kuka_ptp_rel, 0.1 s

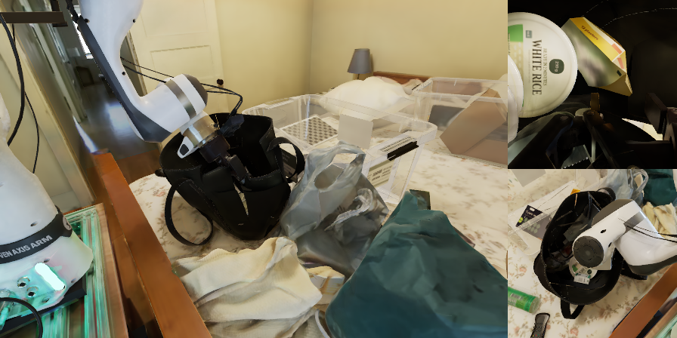R joints 2 12 3 -147 -86 143 -98, 470 -47 151, 33 -57 -75, -8 -81 58, 48. Camera 195 -548 545, 45 74 -51, 84 -54 -4

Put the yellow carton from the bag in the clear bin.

PTP_REL {A1 -0.08, A2 0.45, A3 -0.10, A4 0.24, A5 -0.45, A6 0.07, A7 0.35}
GRIP(48.4)
